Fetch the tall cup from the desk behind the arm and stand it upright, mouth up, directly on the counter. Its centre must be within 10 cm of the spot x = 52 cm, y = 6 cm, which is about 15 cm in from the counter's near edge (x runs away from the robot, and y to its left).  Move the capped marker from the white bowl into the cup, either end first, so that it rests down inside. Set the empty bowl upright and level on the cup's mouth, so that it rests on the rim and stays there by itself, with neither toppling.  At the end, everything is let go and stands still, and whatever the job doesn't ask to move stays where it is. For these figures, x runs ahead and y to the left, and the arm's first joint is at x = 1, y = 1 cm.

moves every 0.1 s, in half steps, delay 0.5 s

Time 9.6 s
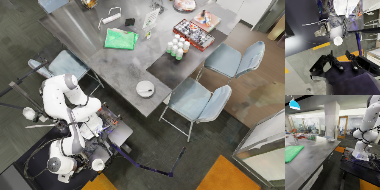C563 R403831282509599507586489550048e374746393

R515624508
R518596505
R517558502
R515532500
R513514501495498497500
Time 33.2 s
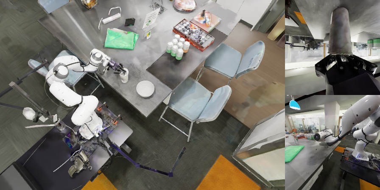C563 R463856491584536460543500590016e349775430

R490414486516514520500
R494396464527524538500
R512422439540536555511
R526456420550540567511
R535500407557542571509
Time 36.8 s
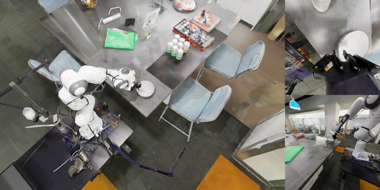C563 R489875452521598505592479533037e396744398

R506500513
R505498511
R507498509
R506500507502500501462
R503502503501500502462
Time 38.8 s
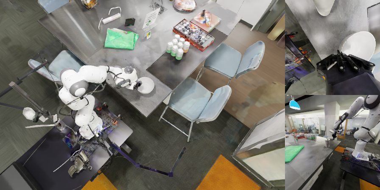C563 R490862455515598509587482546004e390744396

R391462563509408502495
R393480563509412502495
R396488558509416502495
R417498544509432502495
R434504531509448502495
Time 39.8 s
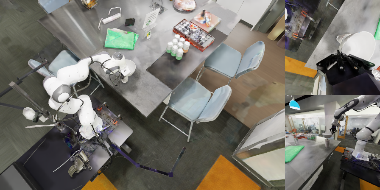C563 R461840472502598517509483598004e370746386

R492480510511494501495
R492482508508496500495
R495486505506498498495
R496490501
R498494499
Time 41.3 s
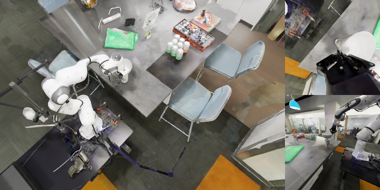C563 R457839473500598521501479598004e368746383

R501540504
R499540504
R500534506
R500530508
R501520510
R501514510
R500510508
R500506508
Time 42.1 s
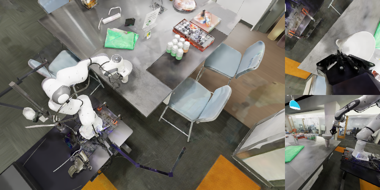C563 R458843473501598521502479598004e369746384

R500506508
R500506508
R502504506
R501504502
hold
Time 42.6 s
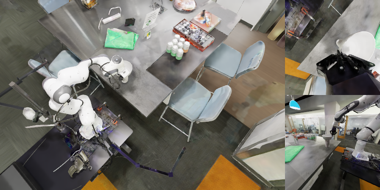C563 R458845473501598521502479598004e370746384

hold
R501502502501500502540
R501502502499500502540
R500502500499500502540
R499502498498500501540
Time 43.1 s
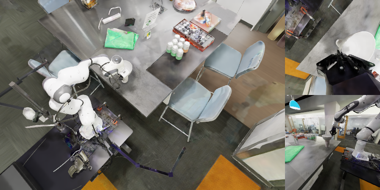C563 R458846474501598522501478598004e371746385

R500476484498500501540
R500448471498500501540
R499408452498500501540
R498376434498500501539
R498378432498500499530
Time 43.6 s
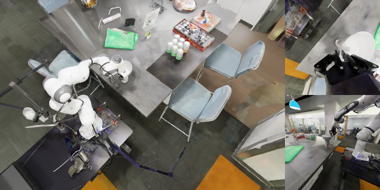C563 R458846474500598522501478598031e370746384

R495394435497500497522
R493434450495500497513
R493468460493500498505
R496490470494500500500
R497498474494500502500
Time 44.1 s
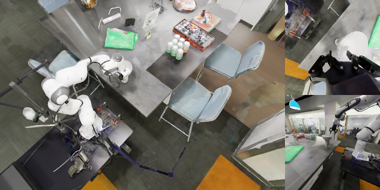C563 R458832470499597523502477597074e367747382

R499500473494500502500
R499500475494500502500
R499498480
R498496486
R498496492
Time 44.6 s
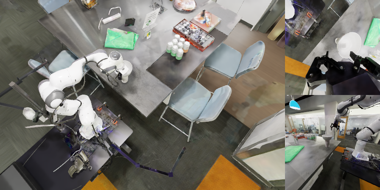C563 R458824467501597524501476597088e361749379

R497496497
hold
hold
hold
hold
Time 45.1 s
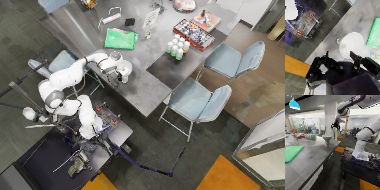C563 R458825464500598522502479598088e361749379

hold
hold
hold
hold
hold
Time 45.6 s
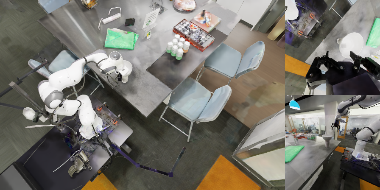C563 R458824464500598521501479598088e360750379

hold
hold
hold
hold
hold
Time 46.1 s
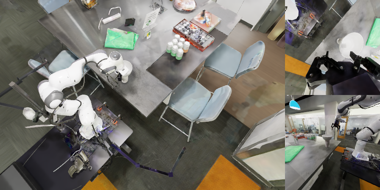C563 R458824464500598521501479598088e360750379

hold
hold
hold
hold
hold
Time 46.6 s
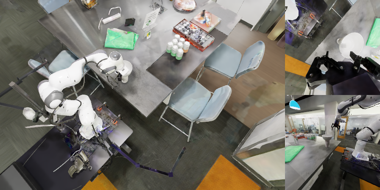C563 R457824464500598521501479598088e360750379

done
